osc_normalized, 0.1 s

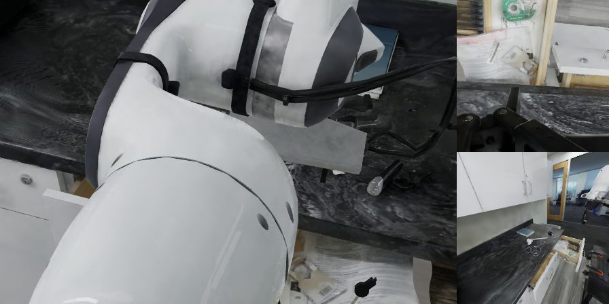R 338 45 289, 17 8 -98, -16 99 5, 87. Camera -256 -109 871, 69 27 -67, 36 -93 0

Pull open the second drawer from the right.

[0.058, 0.133, -0.097, 0.000, -0.003, -0.010, -0.99]
